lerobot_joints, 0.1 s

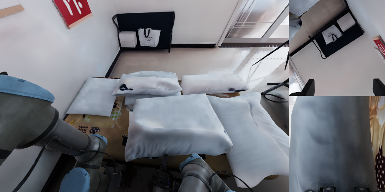R joints 42 -126 -144 -98 52 -89, 201 -90 197, 98 -19 9, 8 -7 -99, 23. L joints 1 -90 -93 -134 17 -11, 378 720 599, 96 -17 -21, 26 82 51, 88. Camera 68 -3 907, 62 11 -78, 12 -99 -5
{"right_j1.pos": 42.1, "right_j2.pos": -126.3, "right_j3.pos": -143.7, "right_j4.pos": -97.8, "right_j5.pos": 51.8, "right_j6.pos": -88.6, "right_grip.pos": 26, "left_j1.pos": 1.4, "left_j2.pos": -89.8, "left_j3.pos": -93.0, "left_j4.pos": -134.2, "left_j5.pos": 17.4, "left_j6.pos": -10.8, "left_grip.pos": 100}

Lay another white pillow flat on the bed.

{"right_j1.pos": 42.3, "right_j2.pos": -128.7, "right_j3.pos": -142.8, "right_j4.pos": -96.2, "right_j5.pos": 52.5, "right_j6.pos": -88.5, "right_grip.pos": 0, "left_j1.pos": 1.4, "left_j2.pos": -89.8, "left_j3.pos": -93.0, "left_j4.pos": -134.2, "left_j5.pos": 17.4, "left_j6.pos": -10.8, "left_grip.pos": 100}
